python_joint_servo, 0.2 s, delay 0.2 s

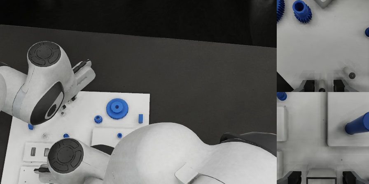R joints 30 30 17 -136 -29 163 117, 301 131 31, 0 0 -100, 1 -100 0, 56. L joints 12 34 -15 -129 25 160 154, 518 203 25, 0 0 -100, -74 67 0, 25. Camera 147 -15 1021, 38 2 -92, 5 -100 0
right.servo_j([0.521, 0.527, 0.293, -2.374, -0.509, 2.847, 2.049])
right.gripper.move(0.056)
left.servo_j([0.217, 0.589, -0.255, -2.253, 0.434, 2.796, 2.692])
left.gripper.move(0.025)

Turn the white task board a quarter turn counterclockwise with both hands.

right.servo_j([0.525, 0.531, 0.288, -2.369, -0.509, 2.848, 2.050])
right.gripper.move(0.057)
left.servo_j([0.218, 0.597, -0.257, -2.244, 0.437, 2.795, 2.684])
left.gripper.move(0.027)
